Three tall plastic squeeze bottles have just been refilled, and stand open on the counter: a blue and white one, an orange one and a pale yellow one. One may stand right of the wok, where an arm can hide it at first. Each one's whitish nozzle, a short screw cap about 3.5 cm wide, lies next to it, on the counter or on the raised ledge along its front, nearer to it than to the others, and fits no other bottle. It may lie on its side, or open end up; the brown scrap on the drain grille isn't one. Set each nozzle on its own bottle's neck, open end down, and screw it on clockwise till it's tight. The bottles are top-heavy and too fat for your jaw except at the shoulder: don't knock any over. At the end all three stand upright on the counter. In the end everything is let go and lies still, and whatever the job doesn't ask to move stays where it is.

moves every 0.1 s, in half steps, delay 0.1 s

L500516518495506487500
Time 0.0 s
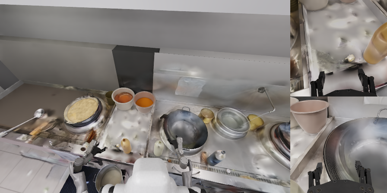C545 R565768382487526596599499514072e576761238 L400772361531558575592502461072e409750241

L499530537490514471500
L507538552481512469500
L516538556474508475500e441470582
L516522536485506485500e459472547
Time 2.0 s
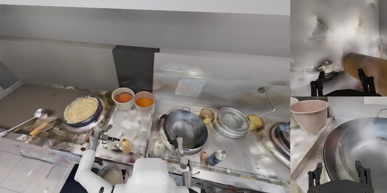C545 R565768382487526596599499514072e576761238 L426803386548586515587454485072e396727301

L483530487465496548500e521392592
L478526490468496552500e542404595
L479520496471498549500e560424592
L482514500478500541500e565444578
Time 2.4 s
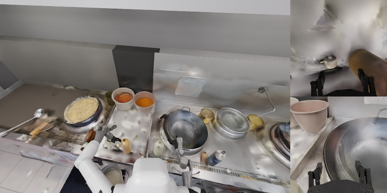C545 R565768382487526596599499514072e576761238 L427809383524597496597476496072e401712315

L484508503488502529500
L488510500490502520500
L496510499491500514500
L496510501491500516500
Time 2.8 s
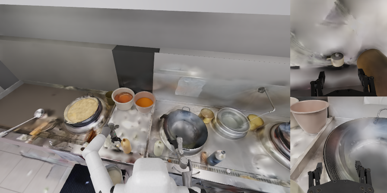C545 R565768382487526596599499514072e576761238 L426811383508599488600491496072e411707325

L494510499491500516500
L494508499493500516500
L492504500496500511500
L494502501
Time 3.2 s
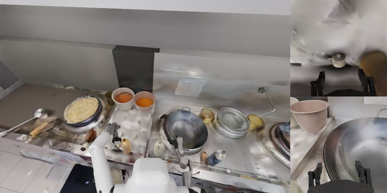C545 R565768382487526596599499514072e576761238 L425813383500599483600499497072e418705330

hold
hold
hold
hold
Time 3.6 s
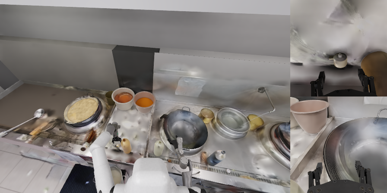C545 R565768382487526596599499514072e576761238 L425813383499599483600501497072e419706330

L499520494
L500538490
L501544485
L502530491
L503524495
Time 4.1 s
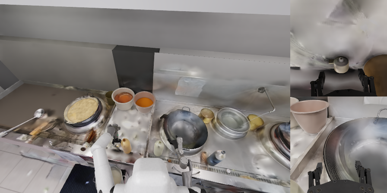C545 R565768382487526596599499514072e576761238 L424819381499598483600501497072e420709330

L504522497
L503520495
L502516498
L502514498
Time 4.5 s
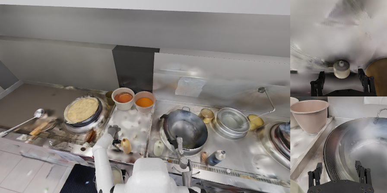C545 R565768382487526596599499514072e576761238 L424823381498598483600501497072e422711330

L504512497
L504512497
L504512499
L504512499
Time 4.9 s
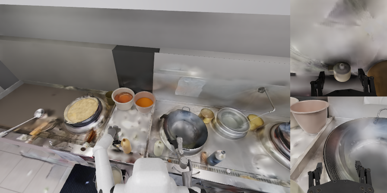C545 R565768382487526596599499514072e576761238 L424825380498598483600501497072e422713330

L502508500502500498460
L502504500502500498460
L502502498500500500460
L504500499500500500460
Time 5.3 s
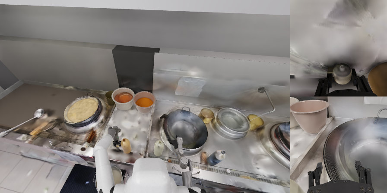C545 R565768382487526596599499514072e576761238 L424826380499599483600501497038e422714330

L504500501500500498465
L504500501500500498466
L500502500500500500466
hold
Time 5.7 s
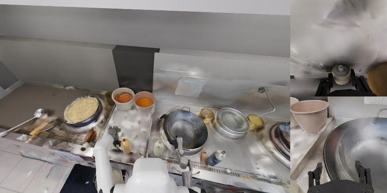C545 R565768382487526596599499514072e576761238 L425826380499599483600500497035e422713330

hold
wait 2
L501484506513508493490
L500466512526514486490
L499466515529516484490
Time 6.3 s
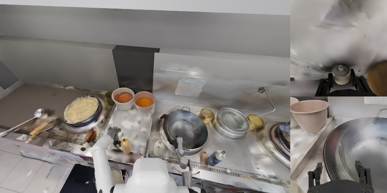C545 R565768382487526596599499514072e576761238 L425825381501599489600498493035e418711328

L504480518531516483490
L505492515531516483490
L503494516529516484490
L503496514530516486490
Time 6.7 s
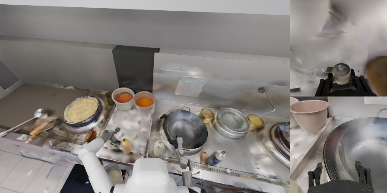C545 R565768382487526596599499514072e576761238 L425822385513598512597490479035e404704320

L500500512530514488490e458508456
L500502508530514488490e460512457
L506500509532514485490
L504500507530514486490
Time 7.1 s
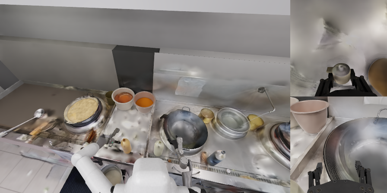C545 R565768382487526596599499514072e576761238 L426821390525591533593487464035e396705312

L501504506530514486490
L497504505530514488490
L494506501528512488490
L495506503531512490490
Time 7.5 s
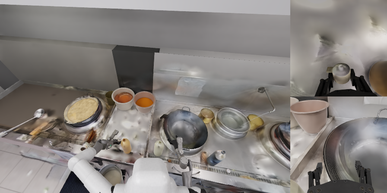C545 R565768382487526596599499514072e576761238 L428820393541576551586488450035e393709307

L495506503531514490490
L497508505531514490490
L497514505531514492490
L498520500521512494490
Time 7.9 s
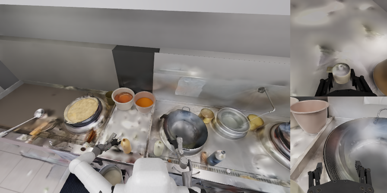C545 R565768382487526596599499514072e576761238 L429820395551560562580494440035e393714306

L494524499511506496490e513544495
L496518501510504498490e511536496
L498514500510502498490
L498514500508502498490
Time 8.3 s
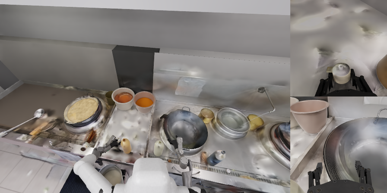C545 R565768382487526596599499514072e576761238 L429823395556552565576498435035e396722305

L498514500507504496490
L498512500507504496490
L496510501
L496504501
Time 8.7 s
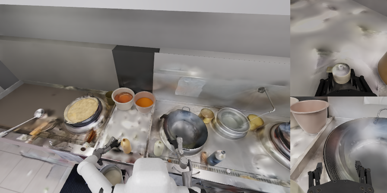C545 R565768382487526596599499514072e576761238 L429826395559547566575499433035e399727306

hold
L498500500502500502538
L498500500502500502538
L498500500500500500532
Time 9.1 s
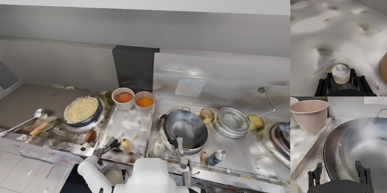C545 R565768382487526596599499514072e576761238 L429826395559546566575500433049e400728306

L500500500500500500513
hold
hold
hold
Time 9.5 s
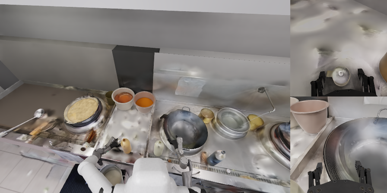C545 R565768382487526596599499514072e576761238 L428826395559547566575500434072e400728306

hold
hold
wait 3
L480474482490492500500
L460448465480482500500
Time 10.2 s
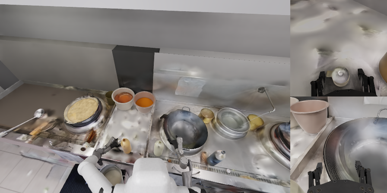C545 R565768382487526596599499514072e576761238 L428825394558548566575499434072e398726305

L461442481475478499500
L486454501475478497500
L499462516477476499482
L498468521476476501482
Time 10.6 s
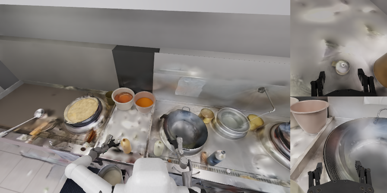C545 R565768382487526596599499514072e576761238 L422817391547560564585488449069e389713299

L507466523478474502489
L510460529483472506500
L519468521480474504500
L522476516480476500500e501498504
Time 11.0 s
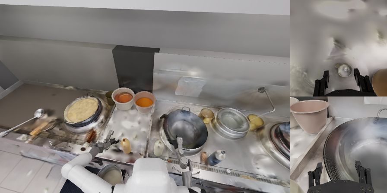C545 R565768382487526596599499514072e576761238 L422813394532573561594484470055e387707299

L519482510478476501500e506504509
L516488507476476501500
L515490505476478503500
L512488508476478503500
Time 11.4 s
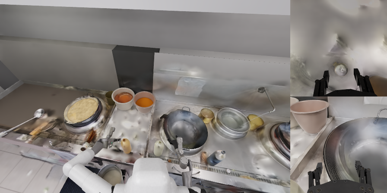C545 R565768382487526596599499514072e576761238 L424811394518585549598483494055e389706302

L507488507476478501500
L506490507478476502500
L506492507476476503500
L507494507476478501500
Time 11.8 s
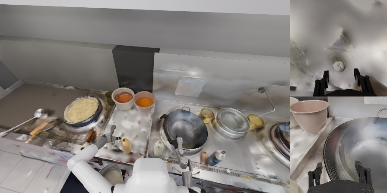C545 R565768382487526596599499514072e576761238 L425811393510593536598485512055e393707308

L504494509476478503500
L501498506474476503500e536528533
L504500507476476503500e539536533
L507508503476476501500
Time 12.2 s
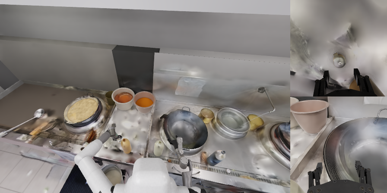C545 R565768382487526596599499514072e576761238 L426810393503598518595492531055e400710315

L505510503480482500500
L507512505485484499500
L504512501485484499500
L506510501487488499500
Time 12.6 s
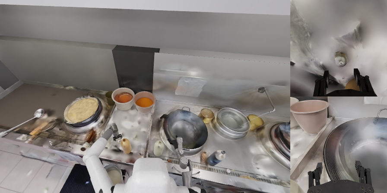C545 R565768382487526596599499514072e576761238 L426812393499600504590499543055e408718320

L504506501493492497500
L502502502
hold
hold
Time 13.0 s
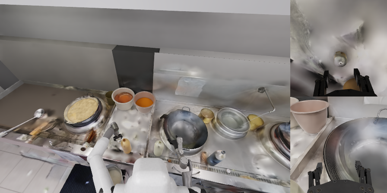C545 R565768382487526596599499514072e576761238 L426813393499600500588501547055e413722321

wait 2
L500524500
L500542500
L499544496
L499530494e517532492
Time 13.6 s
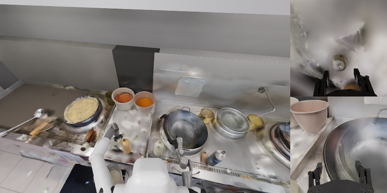C545 R565768382487526596599499514072e576761238 L427818394500600500588500547055e415724322

L499526496e514532491
L510524498
L504520499
L500516500
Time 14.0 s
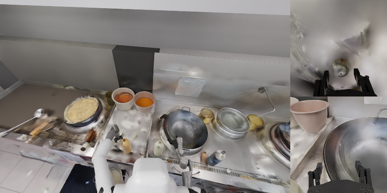C545 R565768382487526596599499514072e576761238 L427824393500600500588500547055e419729322

L500512498
L498512498e507514496
L498512498e509516496
L506514499
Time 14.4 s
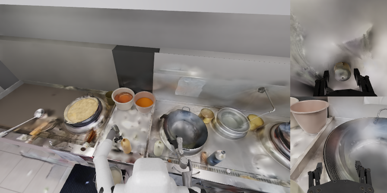C545 R565768382487526596599499514072e576761238 L426826393499600500588501547055e420730322

L502512500
L500506500500500500460
L500502500500500500460
L500502500500500500460
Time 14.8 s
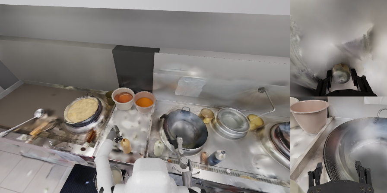C545 R565768382487526596599499514072e576761238 L427827393500600500588500547039e422731322

L500502500500500500465
L500500500500500500465
L500500500500500502465
hold
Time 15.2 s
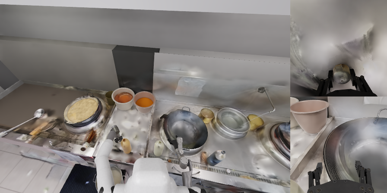C545 R565768382487526596599499514072e576761238 L427828393500600500588500547036e422731322

hold
hold
hold
L501454504503512505490
L502410508504522511490
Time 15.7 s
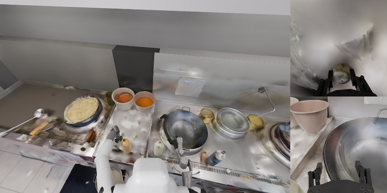C545 R565768382487526596599499514072e576761238 L427826393498600500589502546036e421731322

L511396522509530512490
L519402531511532514490
L521412534513532516490
L519418535513532516490
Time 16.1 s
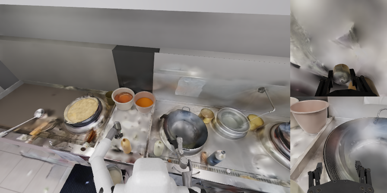C545 R565768382487526596599499514072e576761238 L428808397488599506596510528036e414726320

L517418533513532516490
L517416535516530517490e484454510
L521414534520528516490e479448506
L521408530521530514490
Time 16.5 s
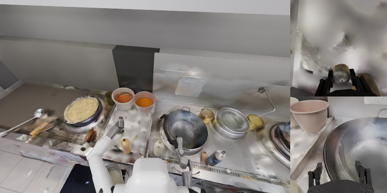C545 R565768382487526596599499514072e576761238 L432791403480596519598519508036e411720321

L524408519520532508490
L528408508519532504490
L532410487514534499490e454450477
L535412472509536494490e451442469
